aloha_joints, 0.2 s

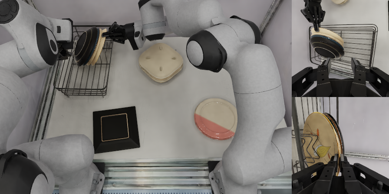R joints 18 50 14 -84 94 128 91, 630 225 181, 5 97 -22, 1 22 98, 5. L joints 12 -40 -7 -160 -18 144 62, 423 323 336, 44 -7 -89, -90 -1 -44, 42. Camera -154 5 973, 48 3 -87, -1 -100 -4
[0.201, -0.700, -0.131, -2.785, -0.320, 2.522, 1.091, 0.49, 0.319, 0.875, 0.247, -1.459, 1.642, 2.230, 1.592, 0.06]

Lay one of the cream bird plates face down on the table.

[0.201, -0.700, -0.131, -2.785, -0.320, 2.522, 1.091, 0.49, 0.316, 0.864, 0.249, -1.463, 1.636, 2.218, 1.610, 0.00]
